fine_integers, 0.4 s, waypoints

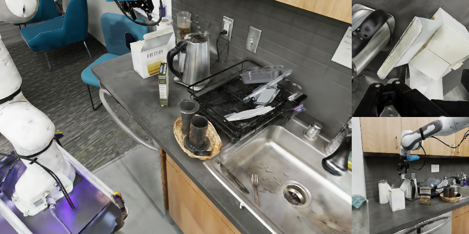R 642 86 435, 29 -8 -95, -22 96 -15, 79. Camera -109 -656 851, 57 43 -70, 59 -80 0
64220,8640,43490,-3499,28289,-1676,7909

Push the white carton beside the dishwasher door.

76561,12557,33806,-4136,28525,-1450,8590
